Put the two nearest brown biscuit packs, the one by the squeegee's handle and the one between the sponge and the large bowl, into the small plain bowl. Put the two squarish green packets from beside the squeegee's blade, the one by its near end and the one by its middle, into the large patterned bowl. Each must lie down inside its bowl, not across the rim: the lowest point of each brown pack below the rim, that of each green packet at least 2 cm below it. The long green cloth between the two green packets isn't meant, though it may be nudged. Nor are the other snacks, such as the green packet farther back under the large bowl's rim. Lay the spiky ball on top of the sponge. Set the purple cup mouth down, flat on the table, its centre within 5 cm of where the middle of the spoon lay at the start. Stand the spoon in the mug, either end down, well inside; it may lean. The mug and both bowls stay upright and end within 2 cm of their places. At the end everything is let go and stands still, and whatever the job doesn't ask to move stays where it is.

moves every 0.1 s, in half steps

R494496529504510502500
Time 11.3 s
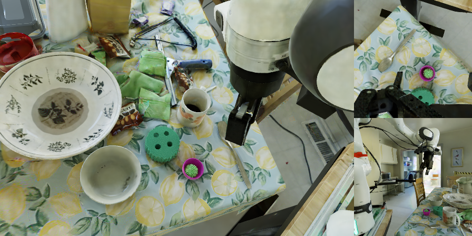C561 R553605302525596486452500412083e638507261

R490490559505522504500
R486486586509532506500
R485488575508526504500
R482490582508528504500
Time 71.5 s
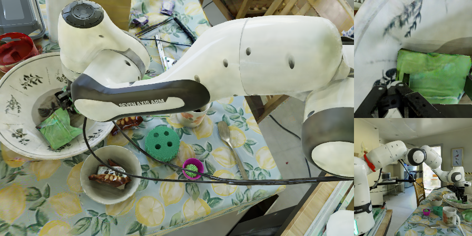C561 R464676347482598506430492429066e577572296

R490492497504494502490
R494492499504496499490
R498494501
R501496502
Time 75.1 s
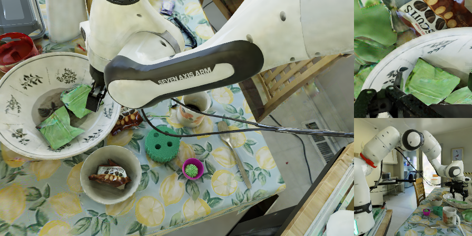C561 R479664344480598499478495403083e589549301

R570496487506446505500
R568496488506446505500
R566496490506446505500
R562496490505448507500
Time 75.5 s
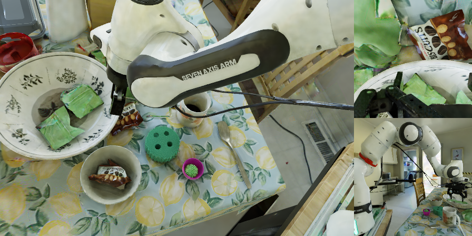C561 R488664342481598495505496400083e596544304

R553496492505454507500
R545496495506462508500
R528496497506476508500
R520496498505480507500
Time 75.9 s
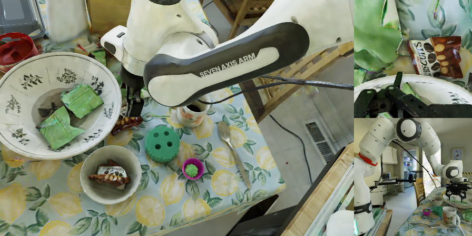C561 R495664341481598492523496403083e600541306

R517496500505482507500
R516494501505482507500
R517494503503482508500
R518494504503482508500
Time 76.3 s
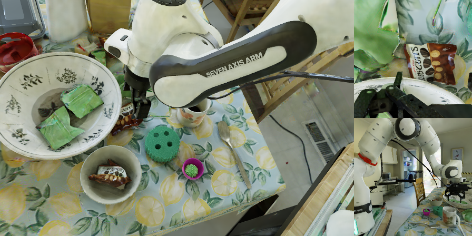C561 R498664340482598490532497405083e602539306

R516494506503484508500
R510494507505490507500
R503494508505494507500
R497494507503498508500
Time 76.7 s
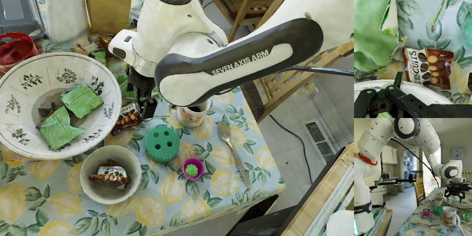C561 R500664340483598490538497407083e604538307

R495494506503498508500
R496496508503500508500
R494496509503500508500
R496496508502500506500
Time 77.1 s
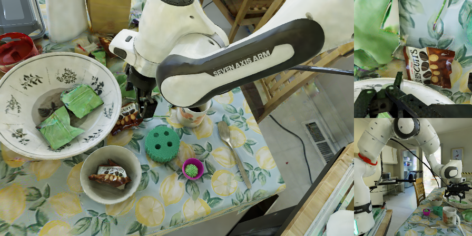C561 R500664340481598490538498408083e604538307

R498496504
hold
hold
hold
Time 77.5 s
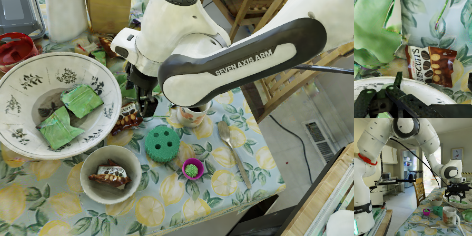C561 R500664341479597491538499408083e605538307

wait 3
R503506500
R506512501500500503500
R507514500
R508518501498500504500
R508520501498500504500
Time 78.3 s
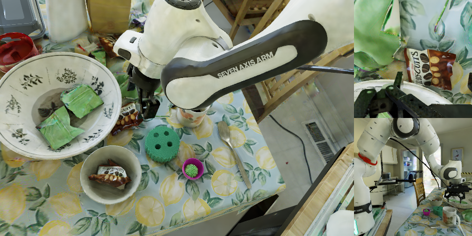C561 R501665341478597491538500408083e605538307

R506518501
R503520498497500507500
R501522494496498508500
R499522496495498506500
